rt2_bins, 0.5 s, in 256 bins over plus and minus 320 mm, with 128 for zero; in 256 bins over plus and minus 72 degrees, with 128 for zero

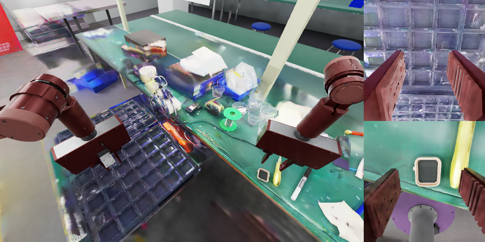R 503 -301 80, -1 0 -100, -47 -88 0, 49. L 503 231 93, 0 0 -100, -66 75 0, 34. Base. Camera 293 -1 544, 65 0 -76, 0 -100 -1

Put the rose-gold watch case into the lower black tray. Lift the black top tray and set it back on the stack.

0 128 128 128 128 128 128 118 137 126 103 128 128 128 161 128 128 128
